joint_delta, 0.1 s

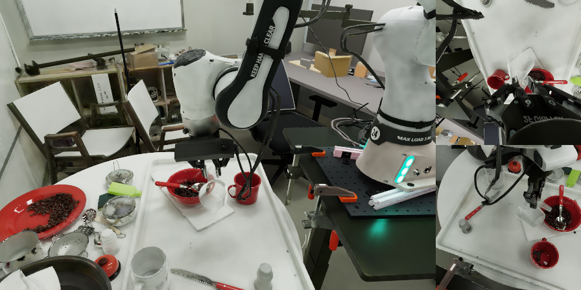R joints 22 28 -21 -136 1 155 96, 465 -37 180, -13 -17 -98, 99 -8 -11, 27. Camera 469 560 626, -3 -86 -51, -100 4 0

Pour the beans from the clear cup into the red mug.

R311509656543659505293473
